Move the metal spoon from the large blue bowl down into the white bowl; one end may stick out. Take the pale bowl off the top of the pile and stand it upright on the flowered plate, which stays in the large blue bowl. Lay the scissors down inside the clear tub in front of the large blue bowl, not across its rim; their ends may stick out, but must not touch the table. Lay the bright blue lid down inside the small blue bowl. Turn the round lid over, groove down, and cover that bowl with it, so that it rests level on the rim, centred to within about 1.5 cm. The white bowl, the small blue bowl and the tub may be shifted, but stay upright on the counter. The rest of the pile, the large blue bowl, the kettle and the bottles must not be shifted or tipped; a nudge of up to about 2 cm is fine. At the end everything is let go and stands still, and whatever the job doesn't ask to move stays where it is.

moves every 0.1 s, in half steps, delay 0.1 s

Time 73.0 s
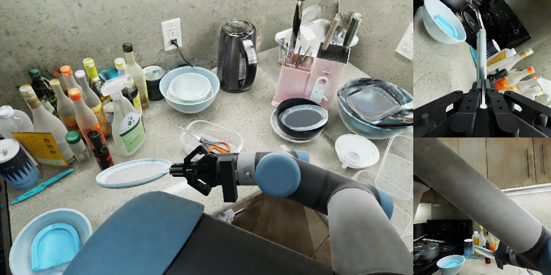C549 R480644348404524513491427568004

R446458474385498522496
R442476470385494512496
R438490468382492506496
R436500466382490500496
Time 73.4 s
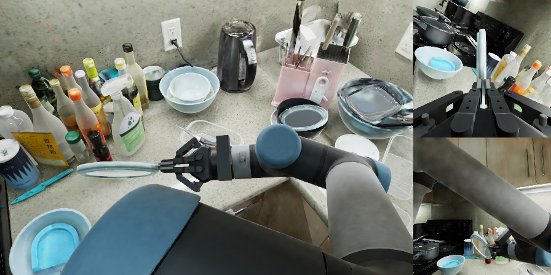C549 R474639345402519502495465594004

R433504464382488498496
R433506464382486498496
R433508464382486498496
R433508464382486498496
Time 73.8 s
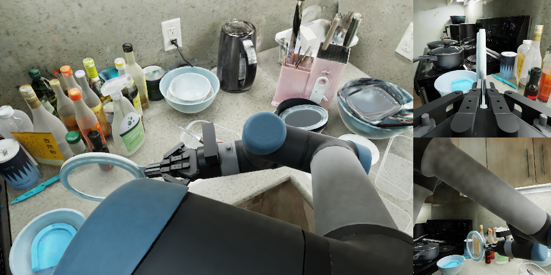C549 R466639341402517489491513599004

R433508464381486496496
R433508464381486496496
R427520461383484490496
R419532457383482486496
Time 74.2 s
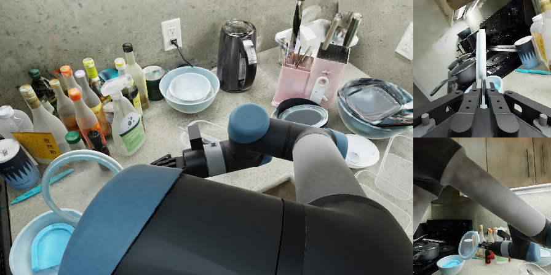C549 R458640337403510477487558581004

R409554452386480478496
R400570447388476471496
R400578447396476469496
R402580446404474468496
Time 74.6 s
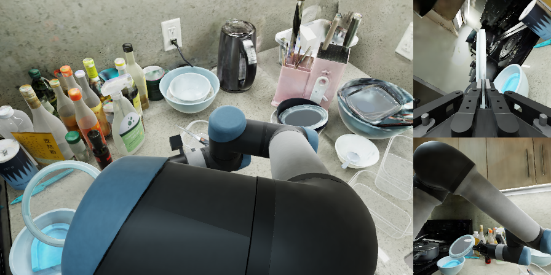C549 R448646332406505466488589544004

R413572454418478471496
R423564459430480477496
R440550468445484482496
R454540475459488487496
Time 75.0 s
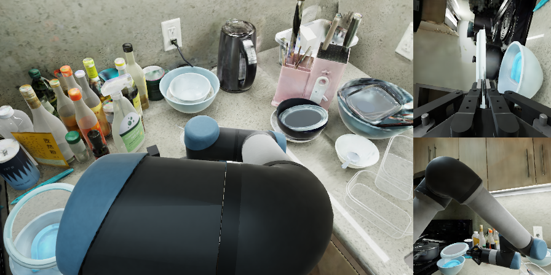C549 R438654327410502456496599512004

R469528482471492490496
R481518487482494493496
R489512491490496497496
R494508494494498498496
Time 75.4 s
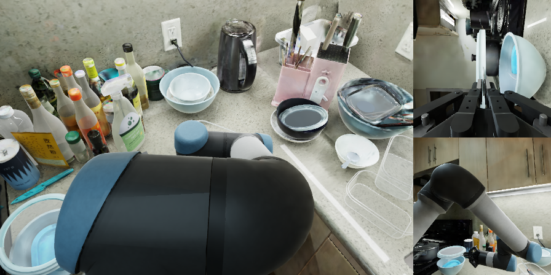C549 R435656325411501454500600501004

R496506496
R496504496
R496504496
R498502498
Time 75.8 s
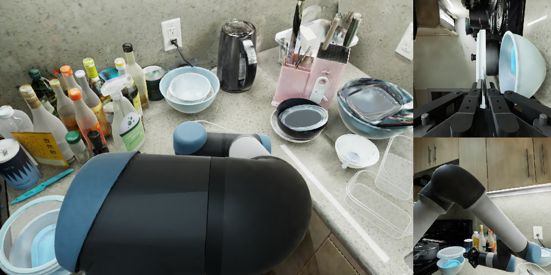C549 R434657325412500453500600500004

hold
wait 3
R500518500
R500536502
R502554502
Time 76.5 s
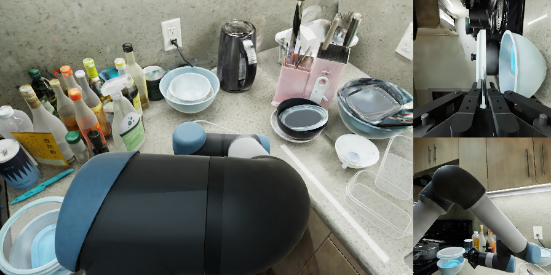C549 R434658324412500453500600500004

R502570502
R502566500
R502560500
R502542498
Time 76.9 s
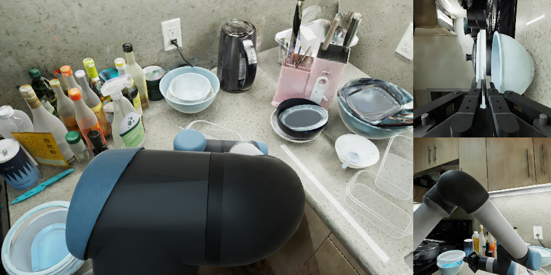C549 R434665325412500453500600500004

R502526498
R502516498
R502508498
R502504498
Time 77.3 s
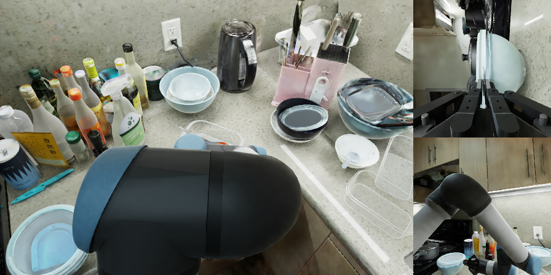C549 R434668325412500453500600500004

hold
hold
hold
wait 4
R500500502500498500532
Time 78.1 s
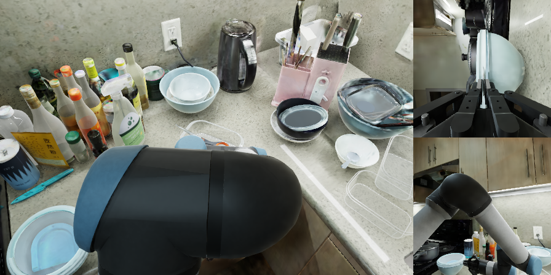C549 R434669324412500453500600500004

R500500502500498500532
R500500502500498500532
R500500502500500500532
R515500509500500500523
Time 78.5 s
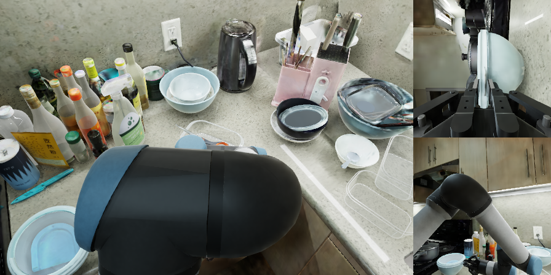C549 R434669325412500453500600500021

R529500516500500500508
R550476527
R567450536
R567430536
